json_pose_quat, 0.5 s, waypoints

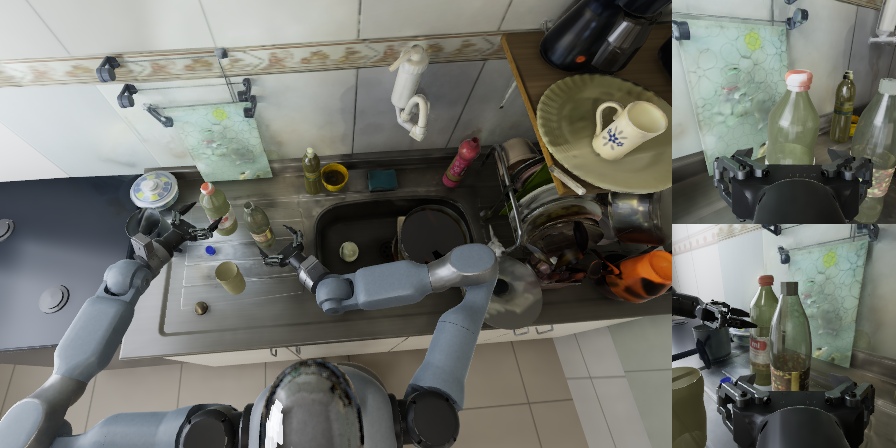R 503 143 293, 73 63 -26, 65 -76 0, 99. L 592 327 324, 79 -54 -29, -56 -83 0, 102. Camera 70 -37 1266, 43 -2 -90, -7 -100 -1
{"right": {"position": [0.503, 0.143, 0.293], "rotation": [0.212, -0.745, -0.276, -0.569], "gripper": 0.099}, "left": {"position": [0.592, 0.327, 0.324], "rotation": [0.176, 0.767, -0.235, 0.571], "gripper": 0.102}}

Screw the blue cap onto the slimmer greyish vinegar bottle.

{"right": {"rotation": [0.212, -0.745, -0.276, -0.570], "gripper": 0.100}, "left": {"position": [0.520, 0.372, 0.295], "rotation": [0.139, 0.806, -0.250, 0.518], "gripper": 0.103}}
